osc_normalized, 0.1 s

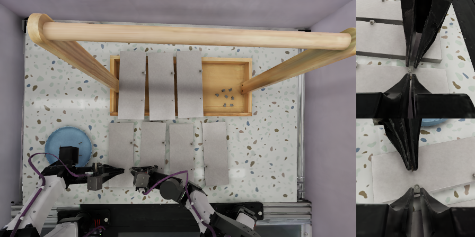R 186 107 37, 24 94 -26, 97 -25 -1, 9. L 190 153 55, 0 -98 -17, -100 -1 9, 4. Camera 378 -20 900, 1 -6 -100, -2 -100 5

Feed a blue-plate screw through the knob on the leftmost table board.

[0.000, -0.003, -0.003, 0.000, 0.000, 0.000, 0.91, 0.000, 0.000, 0.000, 0.000, 0.000, 0.000, 1.00]
